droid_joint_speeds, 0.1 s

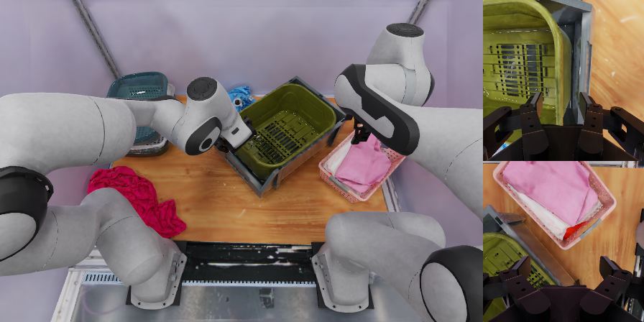R joints -1 -40 0 -153 -1 113 44, 331 -312 302, -1 -2 -100, -100 -1 1, 85. L joints -47 -25 10 -160 2 154 57, 334 32 225, 20 -23 -95, -60 74 -31, 47. Camera -161 10 953, 50 2 -86, 1 -100 -1

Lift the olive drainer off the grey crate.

[0.00, 0.00, 0.00, 0.00, 0.00, 0.00, 0.00, 0.00, 0.00, 0.01, 0.00, 0.00, 0.00, 0.01, 0.01, 0.45]
